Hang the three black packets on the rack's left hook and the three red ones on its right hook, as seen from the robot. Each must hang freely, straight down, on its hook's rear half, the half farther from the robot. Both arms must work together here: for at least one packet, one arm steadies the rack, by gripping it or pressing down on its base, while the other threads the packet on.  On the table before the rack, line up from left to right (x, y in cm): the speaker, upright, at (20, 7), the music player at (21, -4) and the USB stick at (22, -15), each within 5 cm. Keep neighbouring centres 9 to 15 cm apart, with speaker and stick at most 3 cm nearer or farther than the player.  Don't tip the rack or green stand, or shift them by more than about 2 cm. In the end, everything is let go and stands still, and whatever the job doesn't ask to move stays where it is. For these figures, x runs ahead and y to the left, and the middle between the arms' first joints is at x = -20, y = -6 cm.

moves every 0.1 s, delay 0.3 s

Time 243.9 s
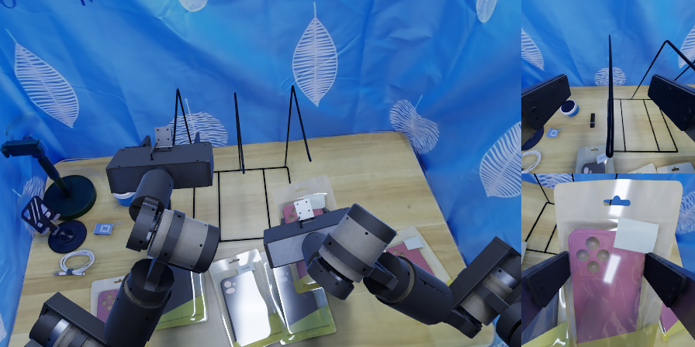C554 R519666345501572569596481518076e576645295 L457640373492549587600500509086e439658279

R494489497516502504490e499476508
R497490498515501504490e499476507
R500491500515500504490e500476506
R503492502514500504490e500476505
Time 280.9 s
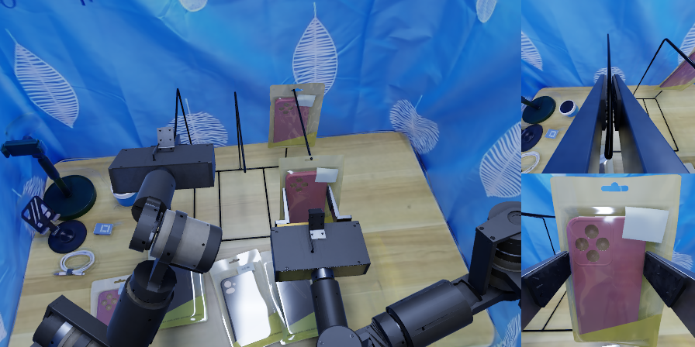C554 R520654353491505600600499509077e585629303 L457641374492549587600500509004e440658278

hold
R500501502
R500501503
R500501502
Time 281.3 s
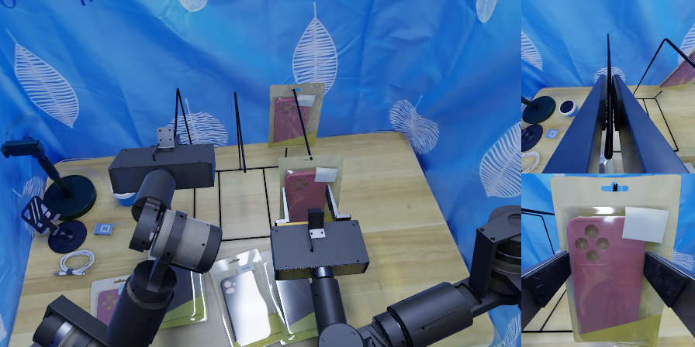C554 R520655354491505599600499509077e586632302 L457641374492549587600500509004e440658278

R500501502e504508498
R500501502e505508498
R501502502
R501501502
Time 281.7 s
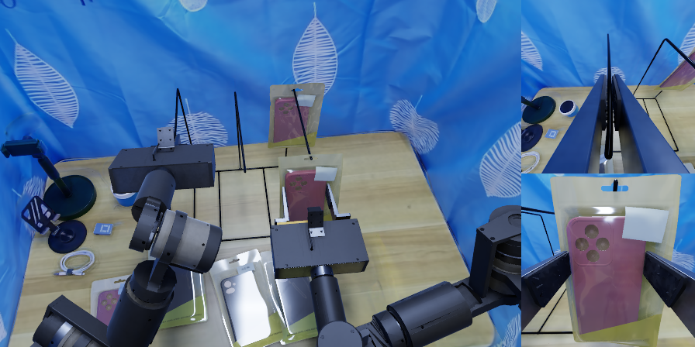C554 R520656355491505600600499509077e587632302 L457641374492549587600500509004e440658278

R500501502
R500501502
hold
hold
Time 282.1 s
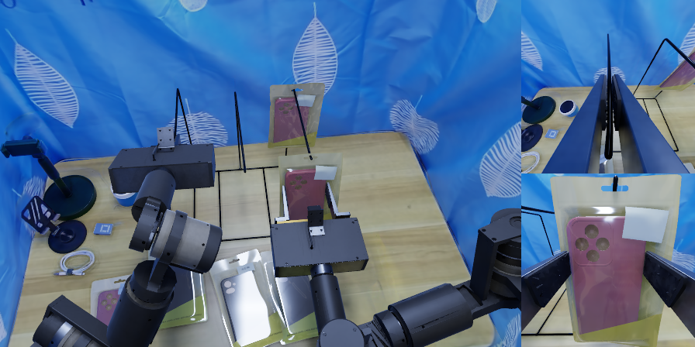C554 R520656356491505600600499509077e588634302 L457641374492549587600500509004e440658278

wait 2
R501502506
R502505511501500500490
R502504513502500500490
R501501513
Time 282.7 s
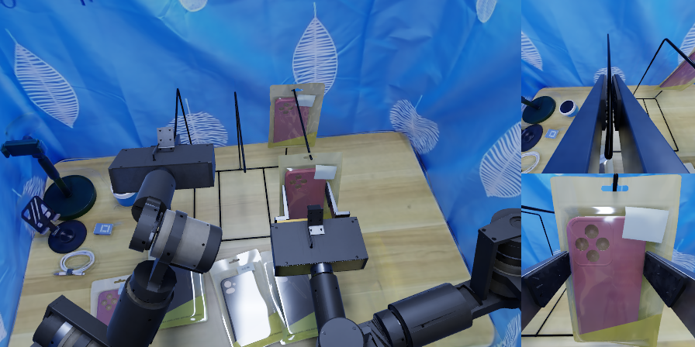C554 R520656357491505600600499509077e588634302 L457641374492549587600500509004e440658278

R500500514502500500490
R500501514
R500501514502500500490
R500500514
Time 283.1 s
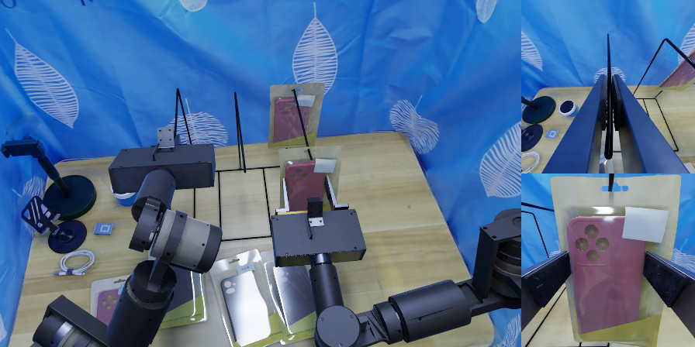C554 R521658362491503600600500509077e589634302 L457641374492549587600500509004e440658278

R500500514502500500490
R500500508e503505498
R499500507e502506498
R499501512501500501490
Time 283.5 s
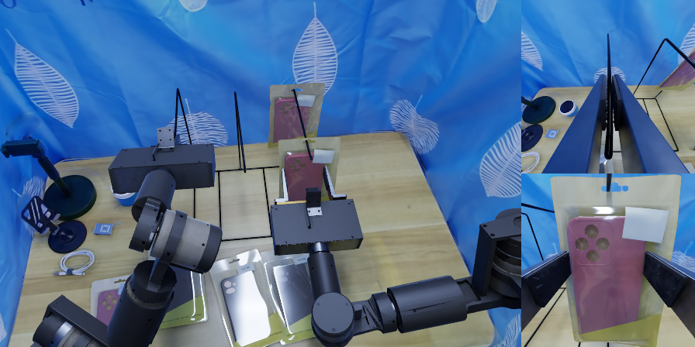C554 R521658368491500600600500509077e590634302 L457641374492549587600500509004e440658278

R499500514
R499500514502500500490
R499500514
R498501513501500500490
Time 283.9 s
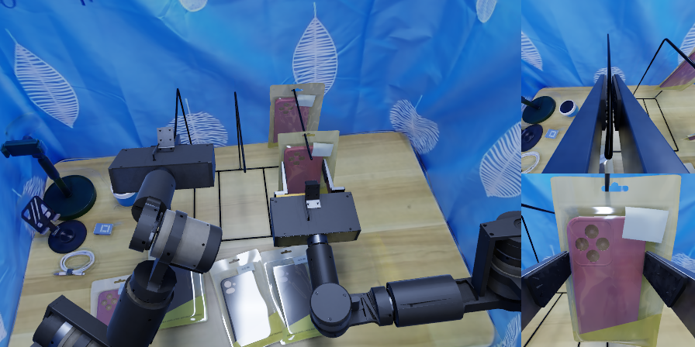C554 R520658373491498600600500509077e590636301 L457641374492549587600500509004e440658278

R499501514502500500490
R499500508
R499500508
R499500512501500500490
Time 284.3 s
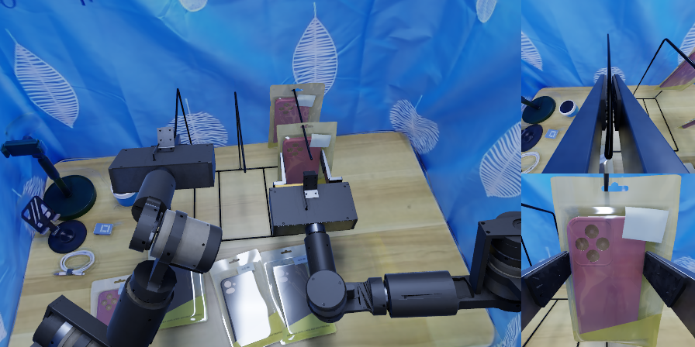C554 R520658379491496600600499509077e589636301 L457641374492549587600500509004e440658278

R499500514
R498500514502500500490
R498500514e497507497
R498501513501500500490e497507497
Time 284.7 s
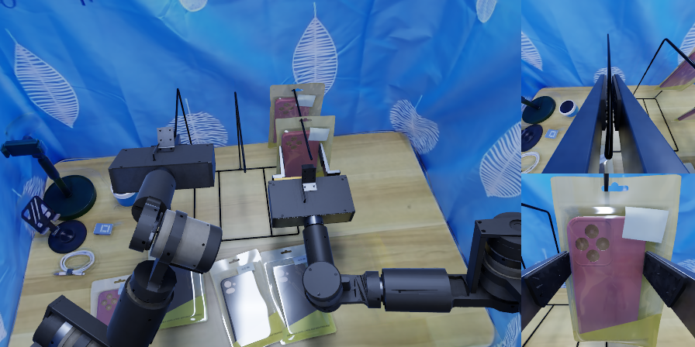C554 R520658384491494599600499509077e588636301 L457641374492549587600500509004e440658278

R499501513502500501490
R500500508
R499500508
R499500512
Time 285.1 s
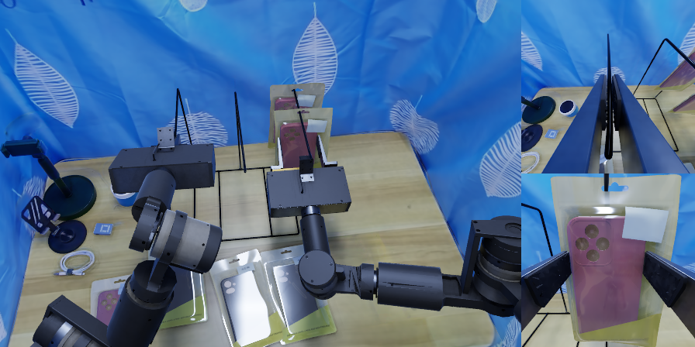C554 R519658390491492599600499509077e586638300 L457641374492549587600500509004e440658278

R499500514502500500490
R498500513
R498500511
R499500510501500500490e495506496
